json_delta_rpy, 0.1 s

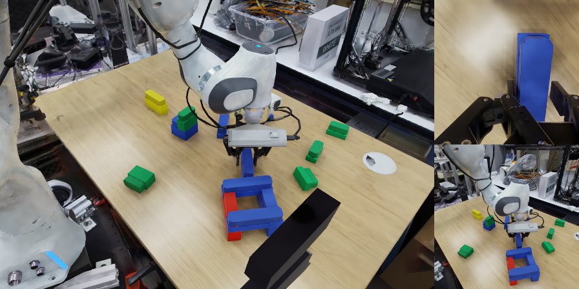R 522 -43 26, -1 0 -100, -84 54 1, 45. Camera 138 -487 624, 40 62 -68, 84 -54 0

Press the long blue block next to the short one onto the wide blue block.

{"arm": {"position": {"x": 0.4, "y": -0.3, "z": 0.2}, "grip": 0.52}}
